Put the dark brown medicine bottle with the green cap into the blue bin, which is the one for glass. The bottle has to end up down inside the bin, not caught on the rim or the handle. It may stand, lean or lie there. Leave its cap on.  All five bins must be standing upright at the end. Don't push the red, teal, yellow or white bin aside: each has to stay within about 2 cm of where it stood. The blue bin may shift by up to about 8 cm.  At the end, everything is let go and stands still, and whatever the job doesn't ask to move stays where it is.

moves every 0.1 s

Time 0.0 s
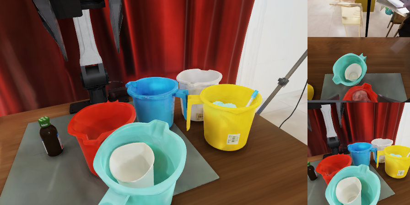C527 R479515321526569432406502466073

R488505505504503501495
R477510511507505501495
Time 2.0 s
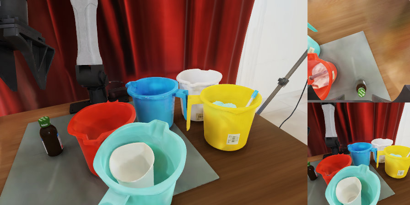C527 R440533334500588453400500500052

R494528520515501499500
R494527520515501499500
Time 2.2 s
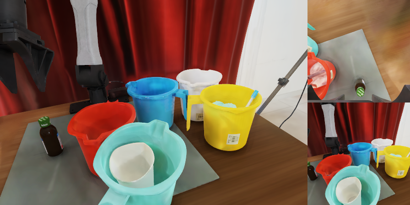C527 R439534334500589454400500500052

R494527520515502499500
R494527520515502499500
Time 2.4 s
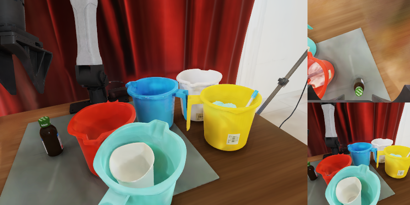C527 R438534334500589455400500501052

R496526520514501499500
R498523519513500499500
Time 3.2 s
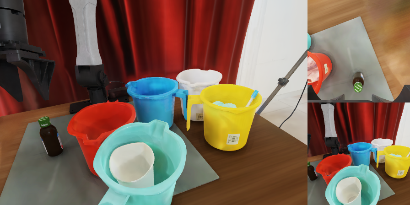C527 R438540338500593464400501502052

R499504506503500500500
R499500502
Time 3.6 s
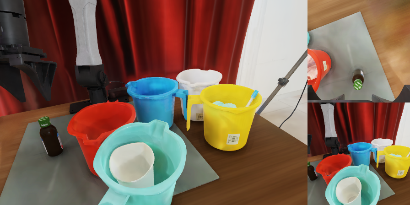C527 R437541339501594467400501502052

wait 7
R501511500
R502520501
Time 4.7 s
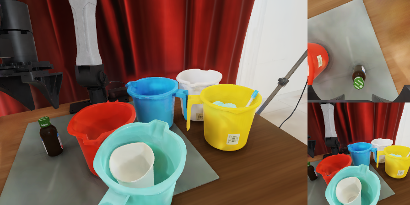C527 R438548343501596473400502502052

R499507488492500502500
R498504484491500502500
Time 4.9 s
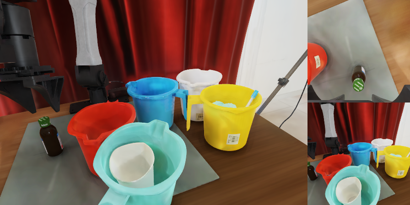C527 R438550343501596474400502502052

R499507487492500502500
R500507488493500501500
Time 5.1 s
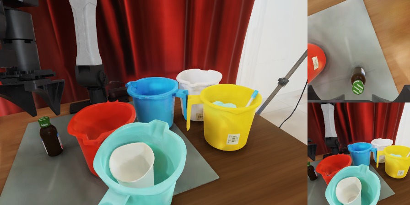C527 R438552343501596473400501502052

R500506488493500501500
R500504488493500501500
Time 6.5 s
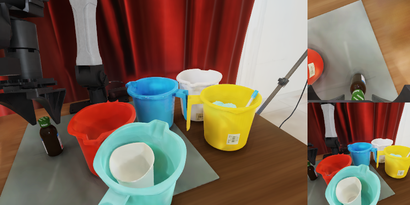C527 R438556340500594467400500501052

hold
hold
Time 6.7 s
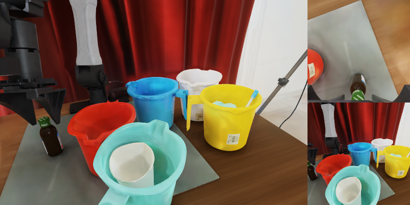C527 R438556340500594467400500501052

R500499500500501500460
R500499500500501500460
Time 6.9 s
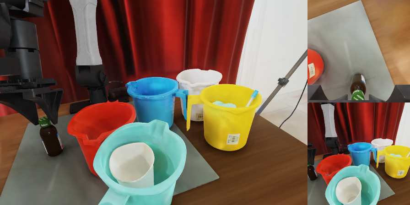C527 R438556340500594467400500501030

R500499500500500500460
R500499500500500500481
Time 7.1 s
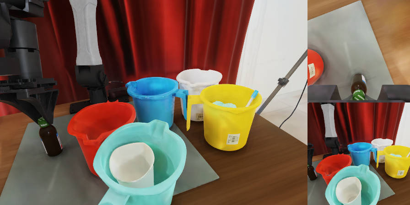C527 R438556340500594467400500502019

R500499500500500500482
R500499500500500500482
R500499500500500500482
R500490500500499500490
R501482500500498500490
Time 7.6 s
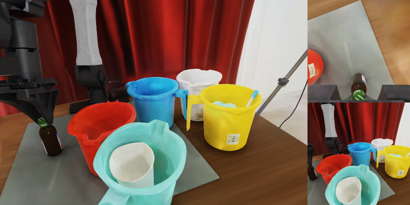C527 R438555340500594467400500502019

R503464501500495500490
R504450502500493500490
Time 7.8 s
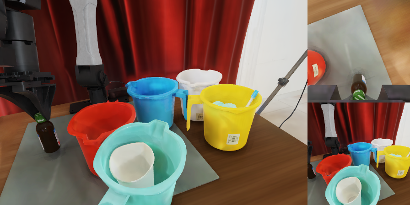C527 R438552339500594466400500502019

R511439507501490500490
R517436514503487499490
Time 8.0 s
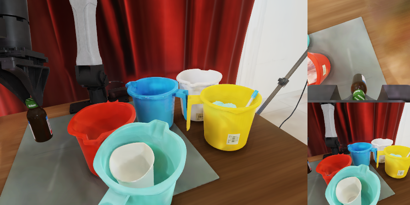C527 R438540337500592462400499498019

R527440523505484499490
R535446529507483499490
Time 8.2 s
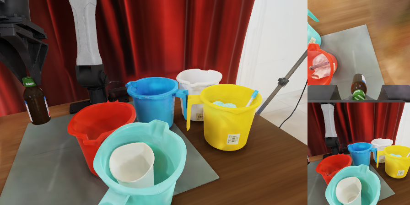C527 R441531337501592460400498493019

R541461533509483498490
R541473534509484499490
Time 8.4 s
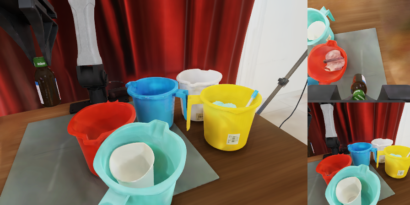C527 R449522340506592461402498480019

R538482533509487499490
R538488531508488499490
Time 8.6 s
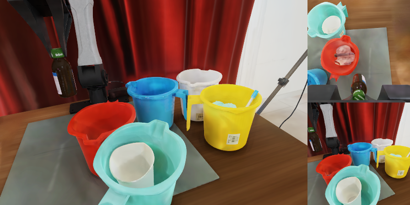C527 R455520343509593463404499473019

R538489528506489500490
R538491526504490501490
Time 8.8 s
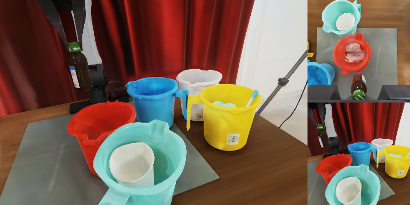C527 R462518347513593466407500464019

R537493525503491501490
R536495523502491501490
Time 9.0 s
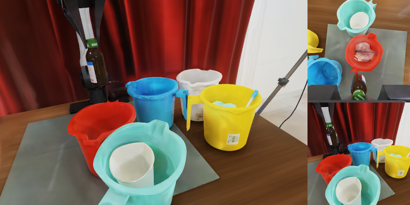C527 R469518350516594469410501457019

R534496521502492501490
R535498519502492502490
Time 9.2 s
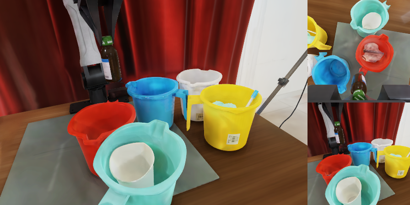C527 R478517355519594470414501449019

R535499517501492502490
R533502515502492502490
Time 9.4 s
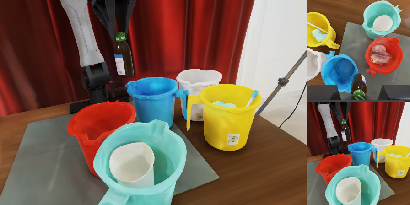C527 R484517359522593471418501443019

R523504508502496503490
R520505504502497503490
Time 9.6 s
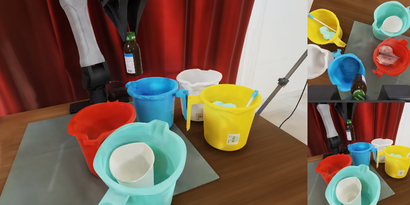C527 R488517361522594473420502439019

R519504502501498503490
R520503502500496502490
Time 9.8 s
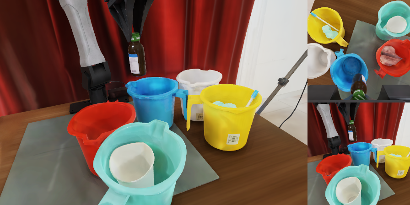C527 R490518363522594474422501437019

R519503500500497501490
R516502498500498501490
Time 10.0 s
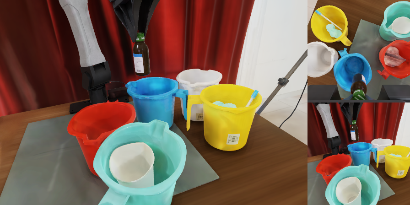C527 R492518364522594476424501435019

R515502496499498501490
R515501495
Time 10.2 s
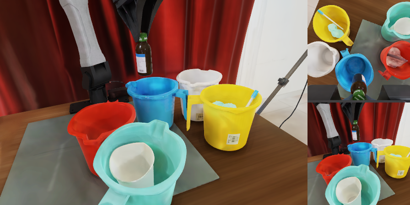C527 R494519365522595476425501434019

R515501496499498500490
R515501495
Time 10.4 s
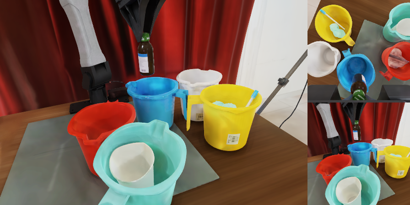C527 R495519365522595476425501434019

R515502495499498500490
R513501494
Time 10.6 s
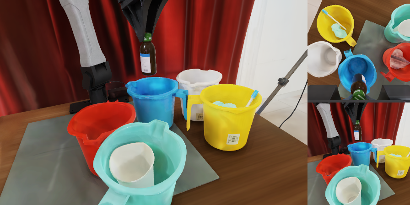C527 R496519366522595477426501433019

R510501494
R508500493
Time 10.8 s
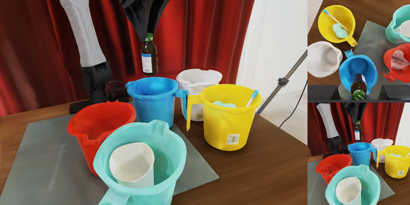C527 R496519366522595477427501432019

R507500493
R507500493
R507500493
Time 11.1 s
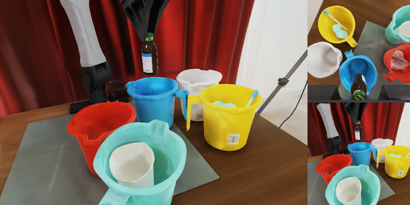C527 R497519365522595477426501432019

R506501494
R504501496
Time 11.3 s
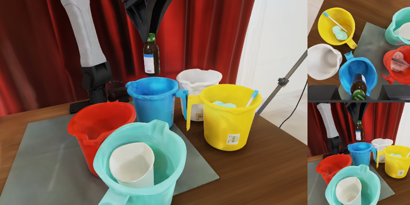C527 R498519364522595476426500432019

R502500498
hold
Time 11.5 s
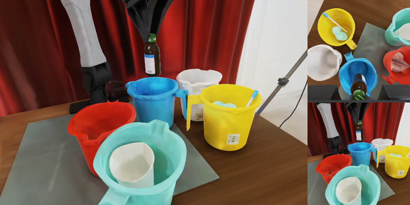C527 R498519364522594476426500432019

hold
hold
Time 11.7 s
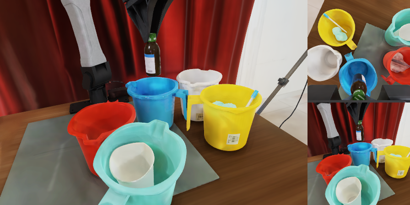C527 R498519364522594476426500432019

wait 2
R500514502
R499526503
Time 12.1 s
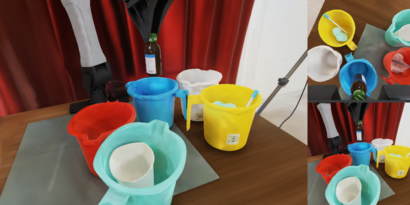C527 R499520364522594476426500432019

R498541504
R496545504
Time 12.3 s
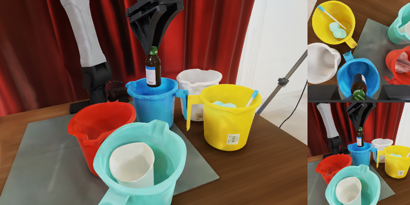C527 R498528365519596478427499432019

R499542502498500497490
R502527499496500495490
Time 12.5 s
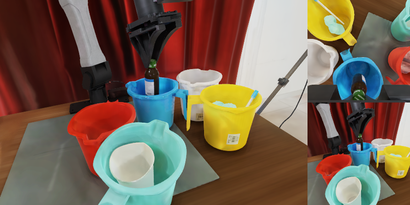C527 R497534365518596479427499432019

R503527498496500495490
R503527498496500495490
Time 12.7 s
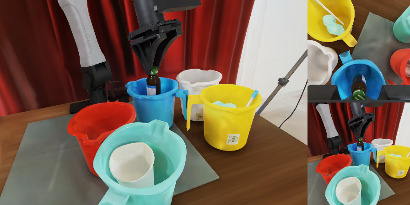C527 R498538365520596478427499432019

R501531499497500497490
R499528500
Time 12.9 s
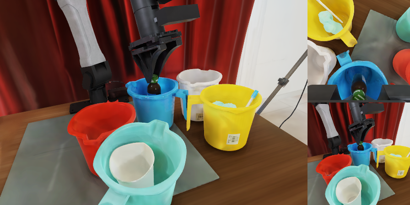C527 R498545365520595478427499432019

R501522499498500497490
R500517499498500497490
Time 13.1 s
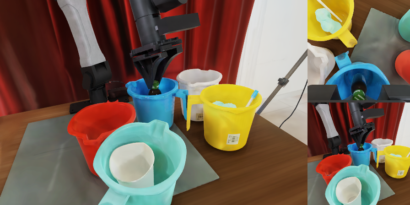C527 R498548365520595477427499432019

R499514500498500497490
R498513501
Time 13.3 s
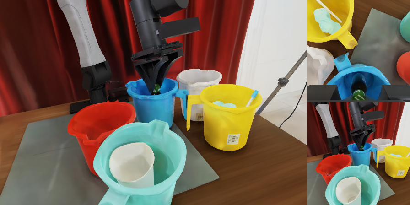C527 R499550364521595477427500432019

R497512502
R496511503
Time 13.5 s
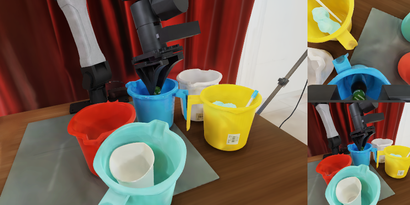C527 R499552364522595476427500432019

R496510503
R495510503
